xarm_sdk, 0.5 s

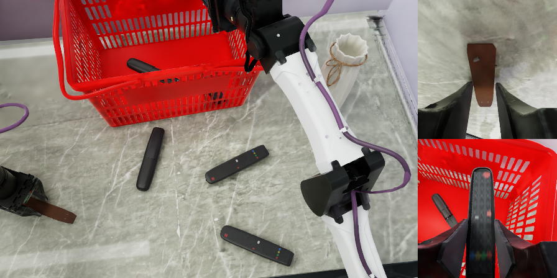R 616 -26 272, 85 38 -37, 41 -91 0, 35. L 275 391 17, 0 -1 -100, 94 -35 0, 34. Camera 14 0 870, 44 0 -90, -1 -100 0
right.set_servo_cartesian([615.8, -26.4, 271.9, 179.6, -68.4, 24.8])
right.set_gripper_position(319)
left.set_servo_cartesian([275.0, 391.0, 17.0, 179.9, 0.4, 69.7])
left.set_gripper_position(307)

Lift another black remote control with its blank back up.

right.set_servo_cartesian([614.8, -26.2, 279.3, 179.9, -69.6, 24.5])
right.set_gripper_position(495)
left.set_servo_cartesian([275.2, 391.1, 16.9, 179.8, 0.4, 69.7])
left.set_gripper_position(509)
